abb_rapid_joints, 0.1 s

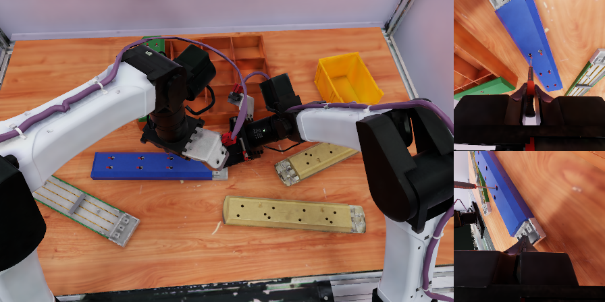R joints 24 123 73 -10 -51 10, 332 -9 23, -3 84 -55, 46 -47 -75, 0. L joints -36 112 96 -70 -3 80, 333 115 111, 7 -1 -100, -90 43 -6, 13. Camera 7 -1 697, 46 -2 -89, -1 -100 2
T_ROB_R: MoveAbsJ [23.8,122.9,72.7,-10.0,-50.7,9.7], vmax, fine, tool0;
T_ROB_R: g_MoveTo 0.0;
T_ROB_L: MoveAbsJ [-35.8,112.3,95.7,-69.6,-2.6,79.7], vmax, fine, tool0;
T_ROB_L: g_MoveTo 13.1;

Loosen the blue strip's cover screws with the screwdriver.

T_ROB_R: MoveAbsJ [23.7,125.0,71.8,-11.1,-46.9,8.6], vmax, fine, tool0;
T_ROB_L: MoveAbsJ [-35.8,113.6,95.3,-68.5,-2.3,79.7], vmax, fine, tool0;
T_ROB_L: g_MoveTo 0.0;
